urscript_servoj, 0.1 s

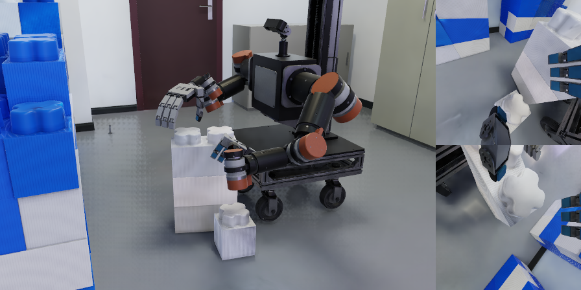R joints 163 -103 18 71 10 -42 -130, 490 10 536, -5 -5 -100, -98 -20 6, 140, tips -101 -35 149, -163 -199 128, -134 -217 126, -105 -237 123. L joints -134 -60 -73 48 -109 -119 -51, 422 350 404, 49 -10 -87, 3 -99 14, 122, tips -103 42 146, -145 186 137, -115 203 136, -83 213 136. Camera 943 1677 1041, -32 -88 -34, -94 34 0
servoj([2.8413, -1.8053, 0.3204, 1.2448, 0.1764, -0.7265, -2.2630]) # right
rq_move(4) # right
set_thumb([-0.101, -0.035, 0.149]) # right
set_index([-0.163, -0.199, 0.128]) # right
set_middle([-0.134, -0.217, 0.126]) # right
set_ring([-0.105, -0.237, 0.123]) # right
servoj([-2.3353, -1.0500, -1.2710, 0.8323, -1.8948, -2.0810, -0.8853]) # left
rq_move(40) # left
set_thumb([-0.103, 0.042, 0.146]) # left
set_index([-0.145, 0.186, 0.137]) # left
set_middle([-0.115, 0.203, 0.136]) # left
set_ring([-0.083, 0.213, 0.136]) # left

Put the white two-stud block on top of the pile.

servoj([2.8565, -1.7130, 0.3470, 1.3493, 0.2410, -0.7544, -2.3046]) # right
rq_move(0) # right
set_index([-0.163, -0.200, 0.128]) # right
set_middle([-0.134, -0.218, 0.125]) # right
rq_move(36) # left
set_middle([-0.115, 0.202, 0.136]) # left
set_ring([-0.082, 0.213, 0.136]) # left
